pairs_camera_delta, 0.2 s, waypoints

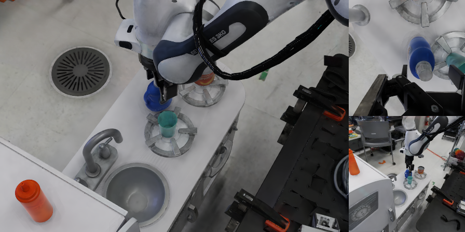R -41 -72 1173, -1 50 86, 49 75 -43, 70. Camera 1103, 0 -47 -88

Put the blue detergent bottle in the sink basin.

position x=-4 y=+4 z=+15 rotation rx=+1.7 ry=+0.2 rz=-1.0 grip=+1
